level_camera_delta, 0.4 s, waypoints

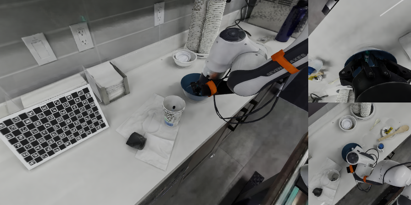R 232 534 547, -1 97 26, -99 2 -12, 33. Camera 567, 0 74 67, 100 0 0

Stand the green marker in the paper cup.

R497504505500499503467
